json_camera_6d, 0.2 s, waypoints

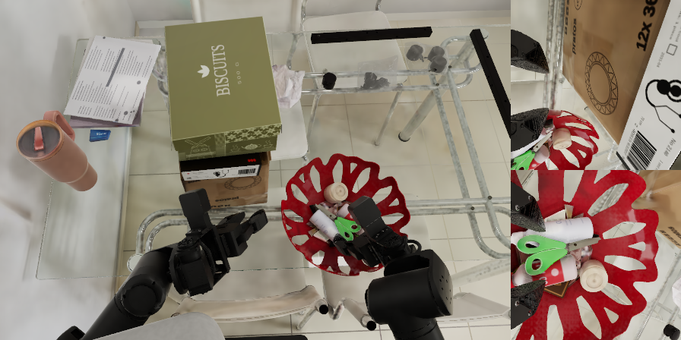R 234 143 986, -17 -12 98, 83 -56 8, 64. L -8 103 937, 41 -31 86, 87 -17 -47, 47. Camera 1053, 0 -40 -92
{"right": {"position": [0.234, 0.143, 0.986], "rotation": [-0.536, -0.821, -0.197, 0.826, -0.558, 0.079], "gripper": 0.064}, "left": {"position": [-0.008, 0.103, 0.937], "rotation": [-0.295, -0.935, -0.196, 0.865, -0.174, -0.470], "gripper": 0.047}}

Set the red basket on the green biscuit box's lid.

{"right": {"position": [0.231, 0.137, 0.983], "rotation": [-0.536, -0.817, -0.212, 0.824, -0.561, 0.078], "gripper": 0.070}, "left": {"position": [0.006, 0.105, 0.939], "rotation": [-0.290, -0.941, -0.176, 0.870, -0.182, -0.459], "gripper": 0.046}}
